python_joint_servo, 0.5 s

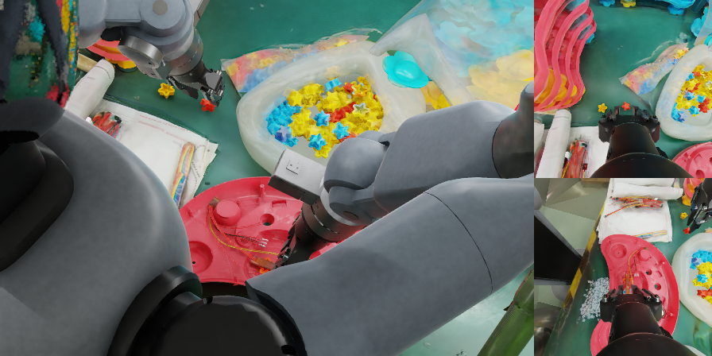R joints -140 -65 65 106 60 -15 -14, 324 -40 26, -9 33 -94, 97 23 -1, 23. L joints 9 -42 45 -97 -122 24 -64, 511 222 21, 34 5 -94, 16 -99 1, 36. Camera -171 -357 1126, 46 31 -83, 56 -83 0
right.servo_j([-2.442, -1.135, 1.133, 1.854, 1.055, -0.257, -0.242])
right.gripper.move(0.023)
left.servo_j([0.164, -0.727, 0.787, -1.688, -2.134, 0.423, -1.124])
left.gripper.move(0.036)

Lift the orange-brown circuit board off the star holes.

right.servo_j([-2.454, -1.141, 1.133, 1.846, 1.058, -0.261, -0.232])
right.gripper.move(0.014)
left.servo_j([0.158, -0.732, 0.797, -1.675, -2.133, 0.426, -1.120])
left.gripper.move(0.027)
